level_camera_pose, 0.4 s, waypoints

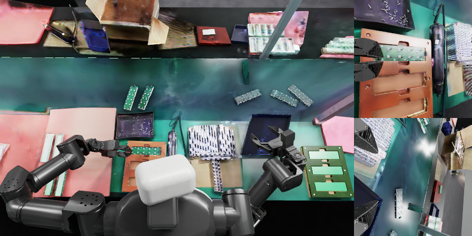R 396 1100 349, -33 56 76, 92 1 39, 92. L -268 1255 269, 62 78 2, -4 6 -100, 4. Camera 1337, -1 94 35, 100 1 0
R599775337467556576592501539092 L433814317562578502496506400004

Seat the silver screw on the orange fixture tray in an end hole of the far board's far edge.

L441810322534594501483507402000
